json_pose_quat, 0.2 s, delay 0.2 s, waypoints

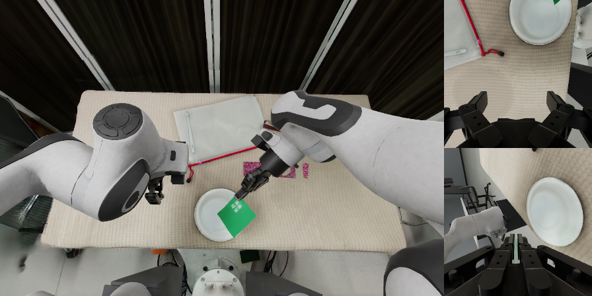R 329 -48 143, -60 61 -51, 21 -50 -84, 5. L 342 175 191, 0 0 -100, -100 -6 0, 85. Camera 179 26 831, 39 -1 -92, 6 -100 4
{"right": {"position": [0.329, -0.048, 0.143], "rotation": [0.436, -0.834, -0.246, 0.230], "gripper": 0.005}, "left": {"position": [0.342, 0.175, 0.191], "rotation": [0.000, 0.727, -0.687, -0.001], "gripper": 0.085}}

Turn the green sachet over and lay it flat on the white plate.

{"right": {"position": [0.336, 0.002, 0.090], "rotation": [0.458, -0.790, -0.353, 0.204], "gripper": 0.000}, "left": {"rotation": [0.001, 0.726, -0.687, -0.001]}}
